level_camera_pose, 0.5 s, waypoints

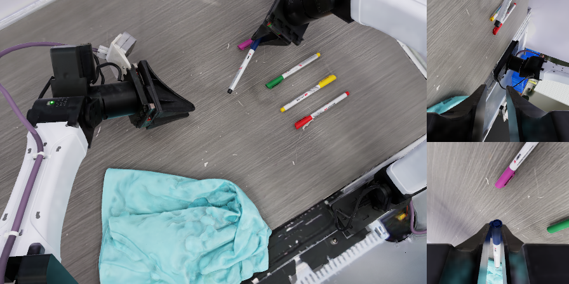R 95 672 349, -41 88 24, 78 48 -40, 13. L -56 630 188, 82 48 32, 44 -88 19, 25. Camera 759, 0 98 19, 100 0 0
R524668337459588524578548460013 L486657297582548532544412519025

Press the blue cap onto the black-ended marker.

R541674344488598516564520426000 L486658297582548532544412519025
